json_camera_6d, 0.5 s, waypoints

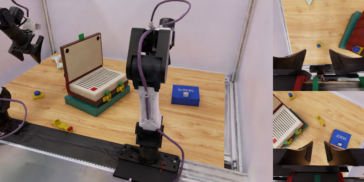R 76 -107 1010, -15 14 98, 98 -8 17, 43. L -483 -147 1089, 19 41 89, 95 16 -27, 89. Camera 623, 0 -86 -52
{"right": {"position": [0.076, -0.107, 1.010], "rotation": [-0.103, -0.986, 0.128, 0.983, -0.081, 0.166], "gripper": 0.043}, "left": {"position": [-0.483, -0.147, 1.089], "rotation": [0.251, -0.896, 0.365, 0.950, 0.156, -0.271], "gripper": 0.089}}

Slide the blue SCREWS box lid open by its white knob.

{"right": {"position": [0.215, -0.015, 1.033], "rotation": [0.099, -0.984, 0.151, 0.988, 0.078, -0.134], "gripper": 0.044}, "left": {"position": [-0.483, -0.148, 1.089], "rotation": [0.251, -0.897, 0.364, 0.950, 0.156, -0.271], "gripper": 0.090}}
